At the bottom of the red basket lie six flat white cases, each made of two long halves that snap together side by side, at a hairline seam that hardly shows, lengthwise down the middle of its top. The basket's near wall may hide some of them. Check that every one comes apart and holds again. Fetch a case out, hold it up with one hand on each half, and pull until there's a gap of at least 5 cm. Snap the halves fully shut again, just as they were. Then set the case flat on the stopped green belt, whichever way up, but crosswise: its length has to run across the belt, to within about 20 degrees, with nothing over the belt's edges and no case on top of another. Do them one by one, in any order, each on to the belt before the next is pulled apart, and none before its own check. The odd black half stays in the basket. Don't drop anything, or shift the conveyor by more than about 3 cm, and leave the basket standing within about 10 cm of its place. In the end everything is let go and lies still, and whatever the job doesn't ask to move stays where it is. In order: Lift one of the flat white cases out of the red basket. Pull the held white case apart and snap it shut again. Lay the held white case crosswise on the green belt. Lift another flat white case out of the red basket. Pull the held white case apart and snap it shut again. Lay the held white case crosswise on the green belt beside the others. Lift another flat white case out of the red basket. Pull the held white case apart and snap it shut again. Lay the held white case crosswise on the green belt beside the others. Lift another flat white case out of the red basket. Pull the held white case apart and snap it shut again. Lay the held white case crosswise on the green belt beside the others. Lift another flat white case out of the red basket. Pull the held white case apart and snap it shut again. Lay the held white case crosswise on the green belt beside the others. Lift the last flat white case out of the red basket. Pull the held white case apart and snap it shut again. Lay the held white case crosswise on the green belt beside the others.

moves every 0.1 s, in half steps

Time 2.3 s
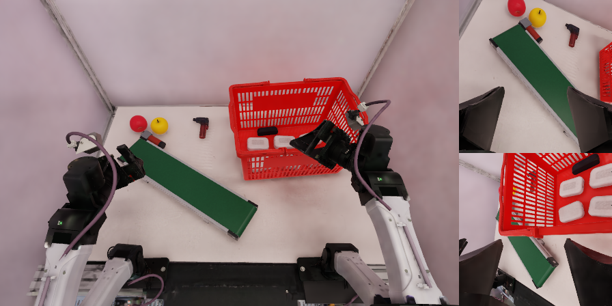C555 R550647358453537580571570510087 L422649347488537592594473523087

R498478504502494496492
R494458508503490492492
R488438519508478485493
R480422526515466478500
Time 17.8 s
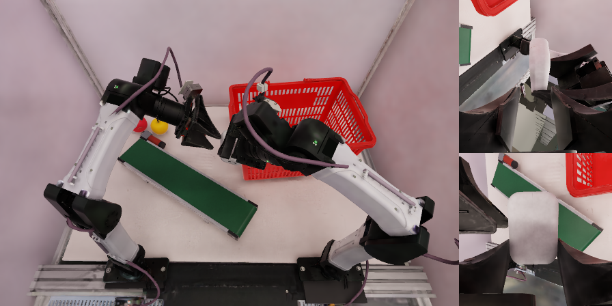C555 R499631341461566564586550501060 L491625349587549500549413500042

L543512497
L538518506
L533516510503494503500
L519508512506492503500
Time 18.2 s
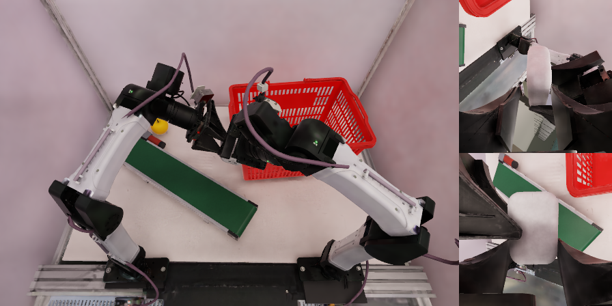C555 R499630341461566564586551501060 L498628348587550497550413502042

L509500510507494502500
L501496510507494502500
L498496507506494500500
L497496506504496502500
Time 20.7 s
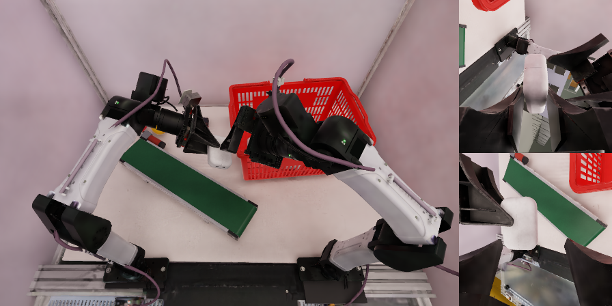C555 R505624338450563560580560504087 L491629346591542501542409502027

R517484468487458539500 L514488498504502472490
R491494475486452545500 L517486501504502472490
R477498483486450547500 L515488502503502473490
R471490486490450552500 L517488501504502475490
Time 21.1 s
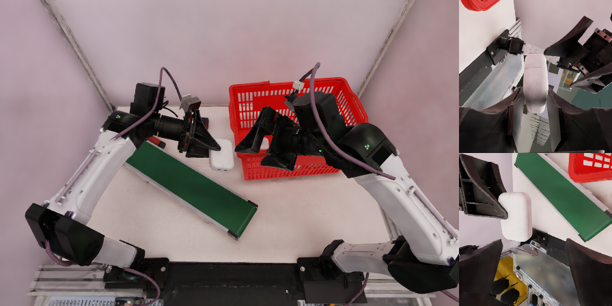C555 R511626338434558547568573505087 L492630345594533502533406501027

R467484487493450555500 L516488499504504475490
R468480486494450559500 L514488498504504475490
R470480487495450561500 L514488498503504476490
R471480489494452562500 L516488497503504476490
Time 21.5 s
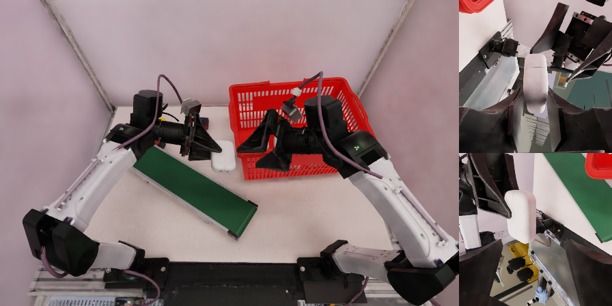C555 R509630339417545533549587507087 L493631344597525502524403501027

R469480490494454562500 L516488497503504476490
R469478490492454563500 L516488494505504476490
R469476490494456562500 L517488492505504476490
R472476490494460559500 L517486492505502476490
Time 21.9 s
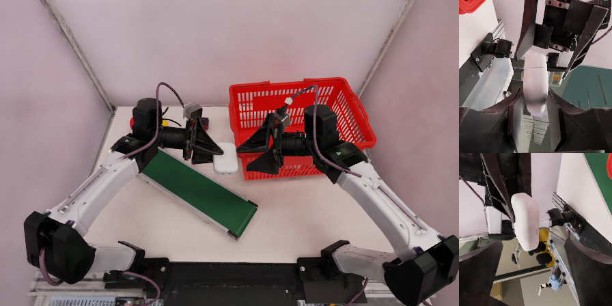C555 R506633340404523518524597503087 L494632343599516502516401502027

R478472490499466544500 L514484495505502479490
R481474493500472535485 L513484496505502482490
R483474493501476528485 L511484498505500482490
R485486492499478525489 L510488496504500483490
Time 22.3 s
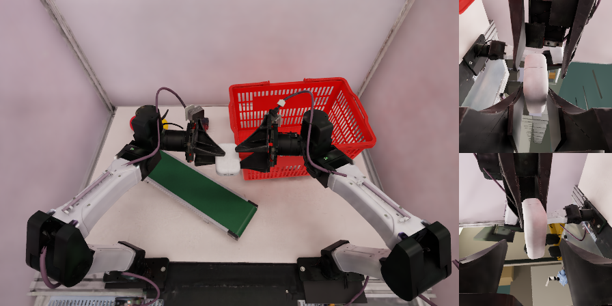C555 R503632340401507509508600503073 L495632342600509501509400501027

R486496494496478520500 L509492495502500485490
R485498492497482511482 L510490496504500483490
R482498489498484507482 L510490496504500483490
R481500485500484503487 L510492496504500483490
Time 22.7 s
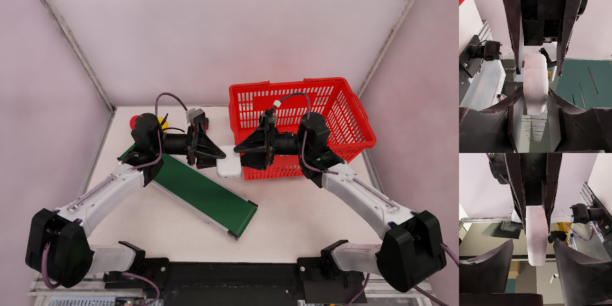C555 R501632341400502506502600501055 L496632341600503500503400500027

R485502486499486501500 L508492500502498487490
R490504492497488500500 L508494503502498490490
R495502494499490501500 L507496507500498494490
R496500493500490500500 L508500509
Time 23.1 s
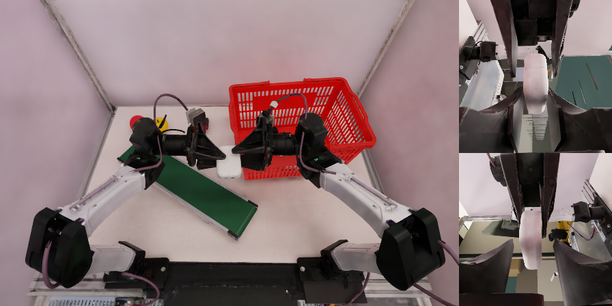C555 R500632340400501504501600500055 L496631340600499499499400498027

R496500493500490500500 L507504510
R496502493500490500500 L508506512
R496502493500492500500 L508508512
R497498494501494501500 L507508510496496501490
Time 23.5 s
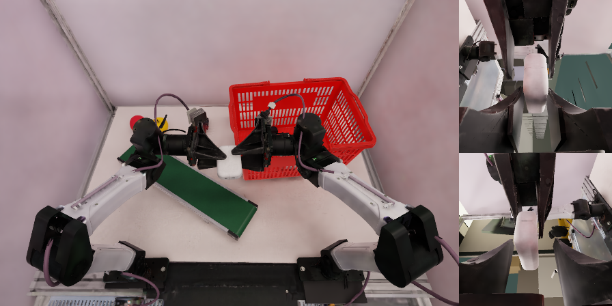C555 R500633340400502501502600499055 L497631340600498498498400498027

R497492494 L504506510497494500490
R499492499 L502502509
R499494501 L501502507
R500496503
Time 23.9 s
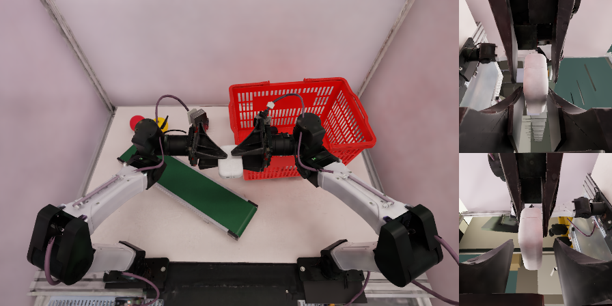C555 R499632339400501499501600500055 L497631341600498500498400499027

R500496503
hold
hold
hold
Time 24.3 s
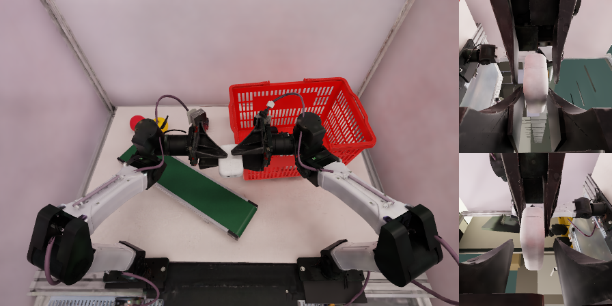C555 R499632339400501499501600500055 L497631341600498501498400499027

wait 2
R500500500500498500500
R499500499500494500500
R500500497499492499500
R500500497499490499500
R502500496500492500500
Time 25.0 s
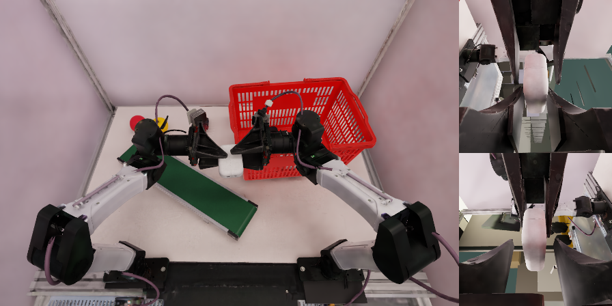C555 R499631339400501497501600500055 L497631341600498501498400499027

R502502496
R503504497
R503504497
R503504497
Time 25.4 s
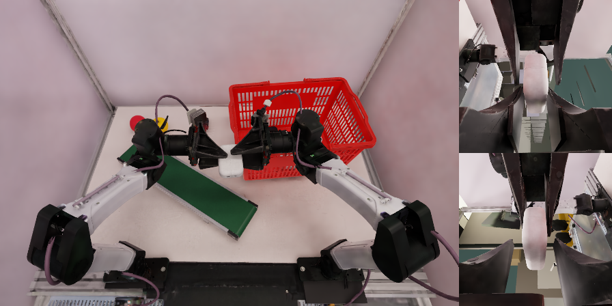C555 R499631339400501495501600500055 L497631341600498501498400499027

hold
R501504499499500499460
R500504500499500499460
R500504500499500499460
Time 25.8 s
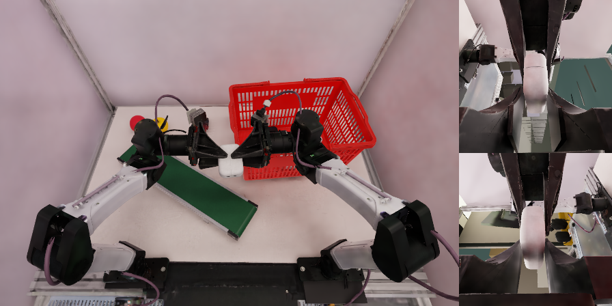C555 R499632338400501494501600500028 L497631341600498501498400499027

R500500500500500500474
R500500500500502500474
R501500501500502500474
R511500501 L487502498
R523500501 L477502499
R535502500 L465502497
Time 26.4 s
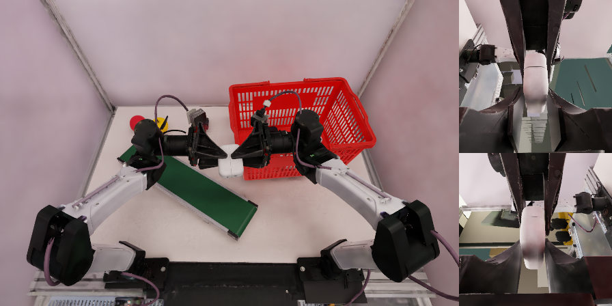C555 R499632338400501494501600500028 L497631341600498501498400499027

R548502503 L455502495
R559498503 L444500494
R560494497 L442492490
R542496484 L457490488501506499490
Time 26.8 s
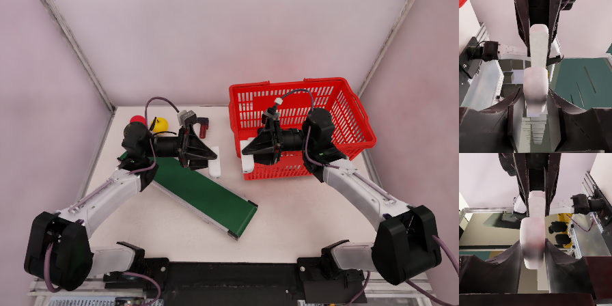C555 R507632341400501497501600500028 L490633341600498502498400499027

R532500482499494499490 L467492490
R522502486 L478492493
R513502488 L485494495
R503502489 L497494497
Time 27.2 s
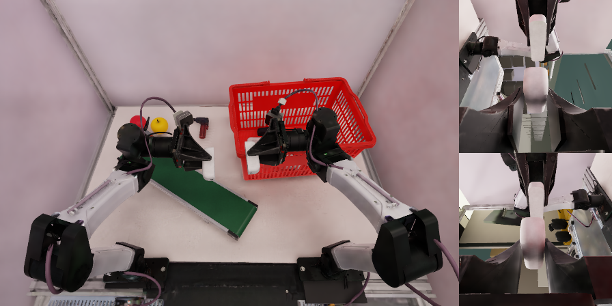C555 R509631340400501495501600500028 L487632340600498500498400499027

R493502490 L506494500
R483502491 L515494502
R476500492 L524492505
R476500492 L525492507
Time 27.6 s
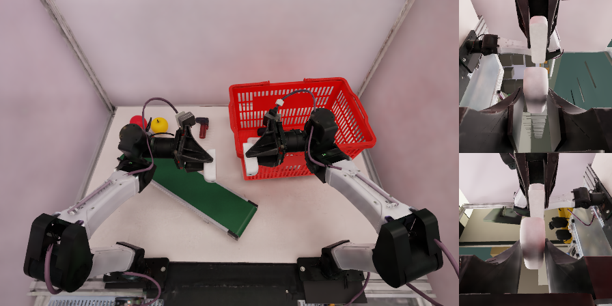C555 R508632339400501493501600499028 L489633338600499498499400499027

R477500499 L523490514
R479500503 L520488519501492499490
R477500504 L522486521501492499490
R478500506 L522486521501494499490
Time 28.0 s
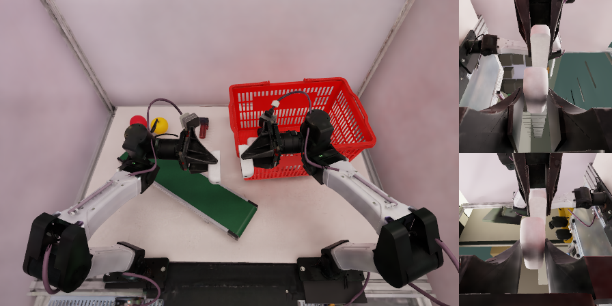C555 R505632338400501493501600499028 L491633338600499497499400499027

R480500507 L522486521501494499490
R478498509 L521488524499494499490
R483496508 L517488522499494499490
R487494506 L512488522499494499490
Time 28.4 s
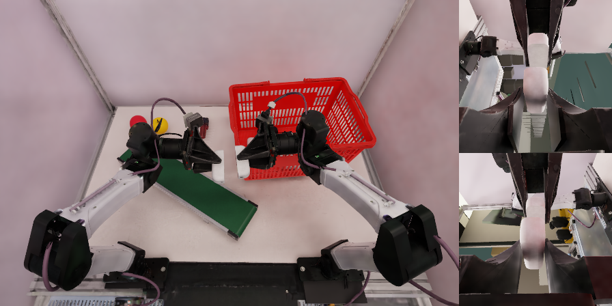C555 R503632338400502493502600498028 L494633338600499497499400499027

R493494507 L507488520501494499490
R495494507 L506486519501494499490
R495496507 L506486519501494499490
R497500503 L506486519501494499490
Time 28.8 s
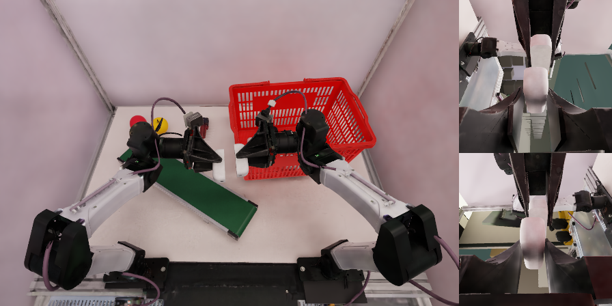C555 R502631338400501495501600499028 L494632339600499499499400499027

L505488514
L504496510
L501500504
hold
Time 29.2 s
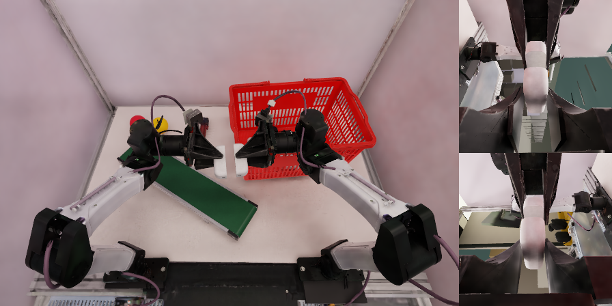C555 R502632339400502495502600500028 L494632341600498501498400499027

hold
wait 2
R494500500 L507498499
R489500499 L513498499
R483500499 L517498501
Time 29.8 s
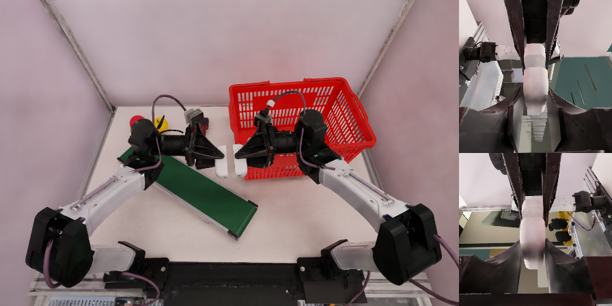C555 R502632338400502494502600500028 L495631340600498500498400499027

R482500500 L515500502
R481496503 L517502504
R481496503 L517500504
R477496504 L522498504
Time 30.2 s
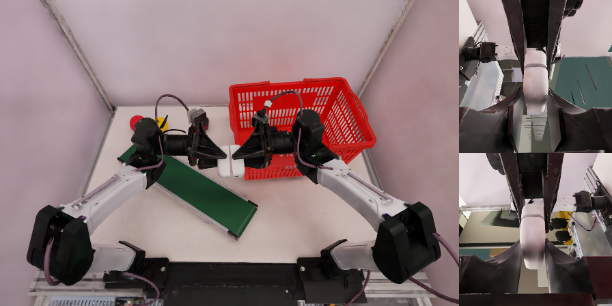C555 R500632338400502494502600500028 L497631340600499499499400499027

R471498504 L525500504
R471500504 L528500504
R473500506 L527502506
R478502506 L520502504
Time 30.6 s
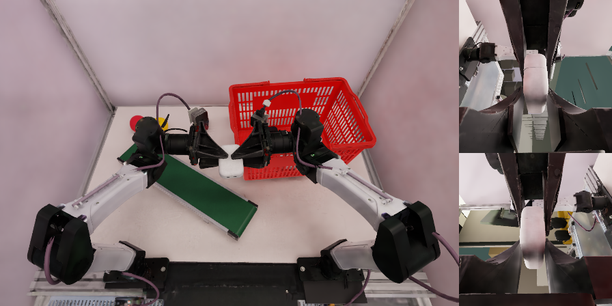C555 R499631338400502493502600501027 L498631340600499499499400498027

R484502506 L512504505
R490504507 L507504505
R495504507 L501506504
R498504507 L500506503
R497504506 L500506503
R497504506 L500506503
R497504506 L500506503
R497504506 L500506503
R497504506 L500506503
R497504506 L500506503
R497504506 L500506503
R497504506 L500506503
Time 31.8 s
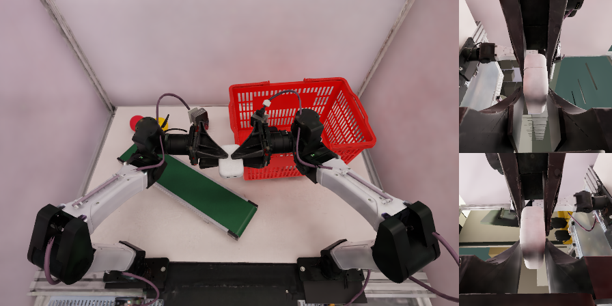C555 R499631338400502493502600500027 L498631340600498499498400498027

R497504506 L501504501
R497502506 L501504501
R497502506 L501504501
R497502506
R497502506
R497500506
R497500506
R497500506
R497500506
R497500506
R497500506 L501502501500498500527
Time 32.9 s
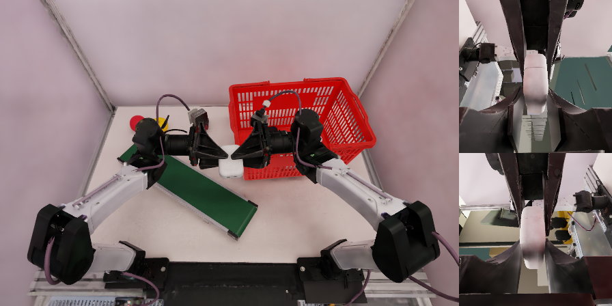C555 R499632338400502493502600500027 L498631341600498500498400499028

R497500506 L501500501500498500527
R497500506 L501500501500498500525
R504498496 L497500494
R509494489501492501490 L498500491501506501500
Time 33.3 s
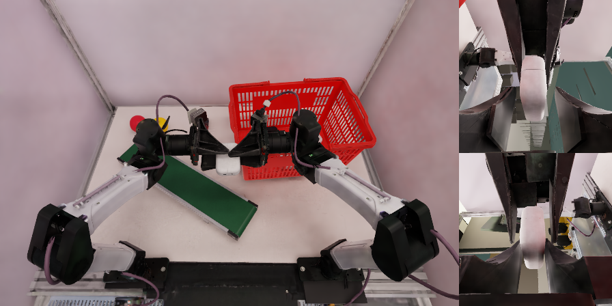C555 R498632340400502498502600499027 L498631342600498504498400499053

R509494486501492501490 L496500490501508501500
R508496488501492501490 L496500490501508501500
R506496489501494499490 L493500490501506499518
R507498493502496493490 L489500494502504496518
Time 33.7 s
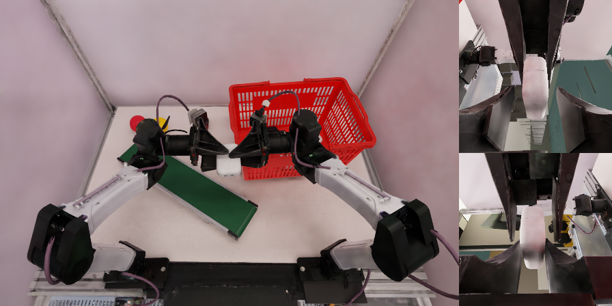C555 R498632339400502495502600499027 L498632341600498502498400499063

R509500498502498485490 L483496493507496502529
R510498502501500477490 L479492492510490508517
R511492503505500476490 L475484493515484519512
R513500502503500473490 L473478494518476526500
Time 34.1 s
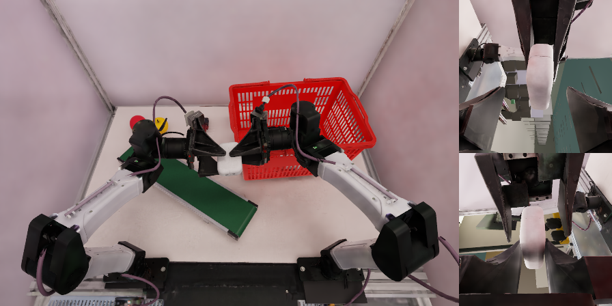C555 R499630339401510494510600501027 L496631338600502503502400495086

R513514502500502473490 L480476502521470535500
R511522503497502470490 L483486505519466542500
R508526506496504471490 L487500504513464547500
R508522506497502473490 L490510501509462551500
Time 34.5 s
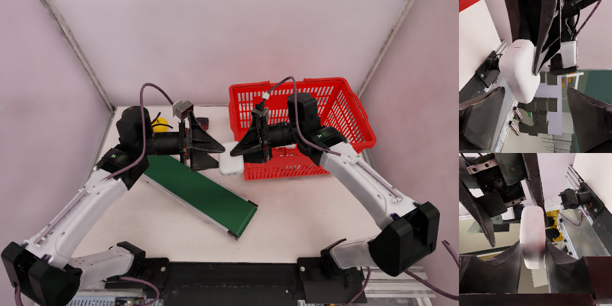C555 R499631339402520494520598501027 L494624338597515518518403484086

R510520505498502474490 L490514498507462553500
R511516503500502476490 L489510499510460553500
R511514501500502476490 L487506501513460553500
R511512501500502476490 L487506504513458553500
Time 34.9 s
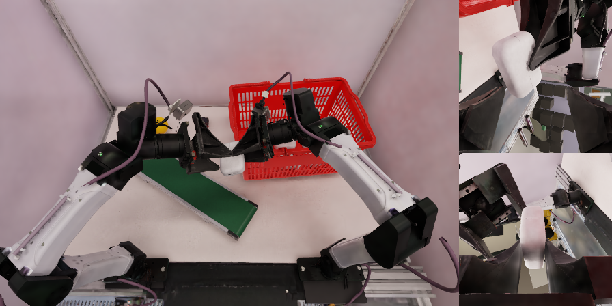C555 R500632340404529495529596501027 L495624335589533531539410483086

R511512501501500475490 L491510508511456552500
R510512499501500475490 L493516517511454552500
R511512498500500473490 L496528522510452553500
R512512495500500473490 L497528524511450552500
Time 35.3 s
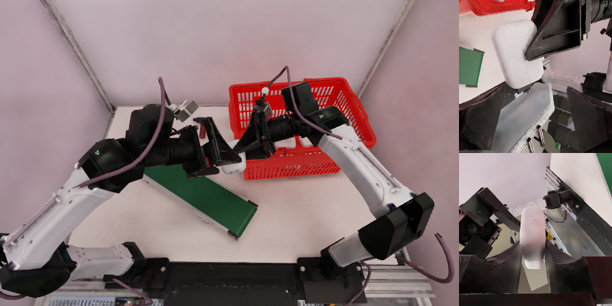C555 R501632342408539497539592501028 L498624332573551547563424484086

R513512494499500472490 L500532527512450546500
R512512492499498472490 L500532530511452539500
R509512489498496474490 L497528532510454529500
R508512488498496477490 L497520535508462517500
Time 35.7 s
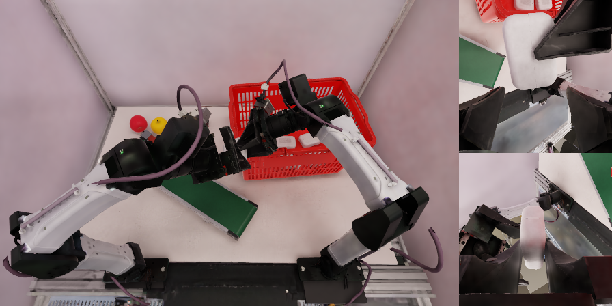C555 R502632343412548498548588501028 L500629332556561557578438490086

R509512486498496480490 L498510531507470507500
R509510486498496483490 L500502530507476499500
R508506488498496486490 L506500524504480496500
R506506489498496486490 L510506520504484496500
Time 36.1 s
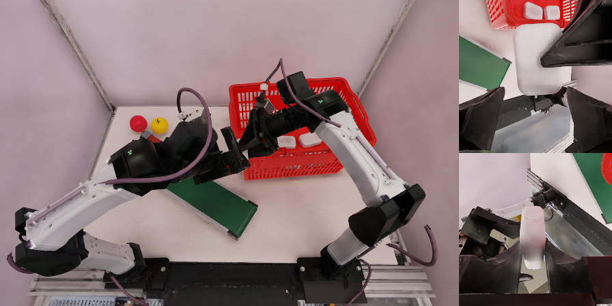C555 R503633343416554498554584500028 L500631334547561563581442496086

R505504488499496487490 L516510521504484496500
R503504489499496487490 L517512519503486497500
R505504488500496492490 L515506519503488494500
R503502489499496493490 L512500519503490494500
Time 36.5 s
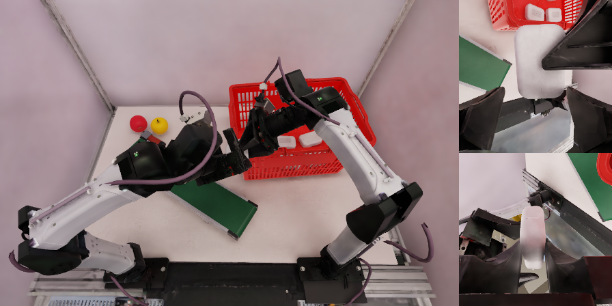C555 R503633343418557498558582500028 L501633335546561564582442497086

R503502489499496496490 L509498516503490494500
R503502489499494496490 L508496515503490494500
R502500490 L508496515503490494500
R500500492 L506496513502492496500
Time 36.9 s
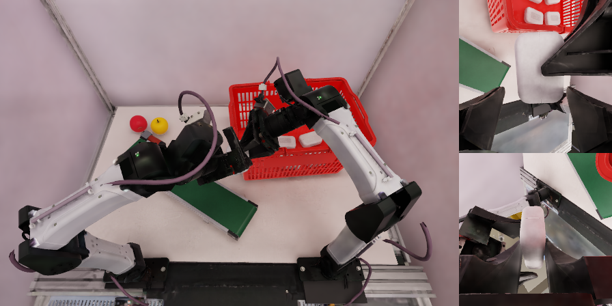C555 R504634342419559496559581501028 L501633336545560566581441499086

R500500494 L505500509
L504502504
hold
hold
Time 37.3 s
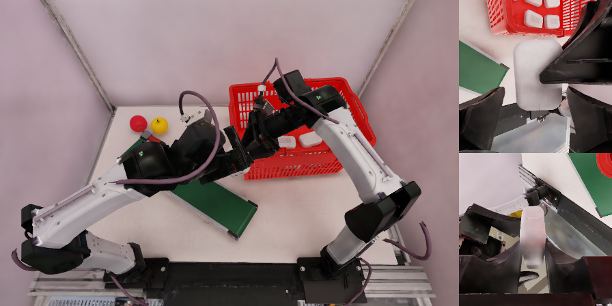C555 R504634341420559495559580501028 L502633337544560567580441500086

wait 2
L503496494497498500500
L506494492497494500500
L506494492
L499494493
